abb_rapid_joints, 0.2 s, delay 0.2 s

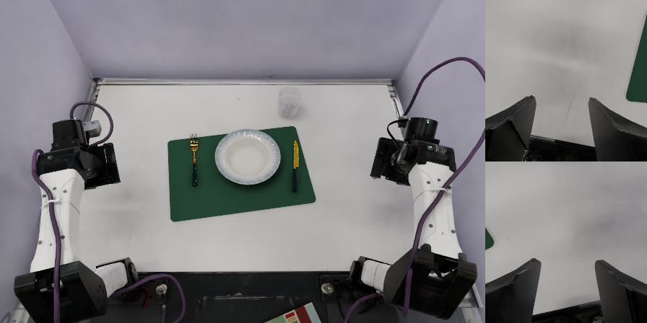R joints -17 70 65 -56 1 0, 255 -383 171, 46 -15 -87, -29 -96 1, 56. L joints 15 67 63 -57 0 1, 245 367 173, 47 12 -87, 24 -97 0, 54. Camera -166 6 953, 51 0 -86, 0 -100 0
T_ROB_R: MoveAbsJ [-16.9,70.2,64.8,-55.6,0.8,0.3], vmax, fine, tool0;
T_ROB_R: g_MoveTo 55.6;
T_ROB_L: MoveAbsJ [14.5,66.8,62.8,-56.8,0.4,0.5], vmax, fine, tool0;
T_ROB_L: g_MoveTo 53.6;

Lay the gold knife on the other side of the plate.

Stop;
